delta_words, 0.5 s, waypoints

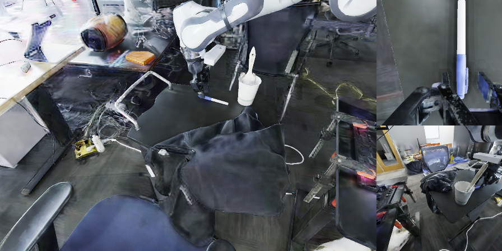R 61 518 738, 25 96 -12, -44 0 -90, 42. Camera 547, -1 69 72, 100 2 0

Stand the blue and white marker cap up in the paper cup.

R left 2 down 12 away 1 tipaway 0 close 1
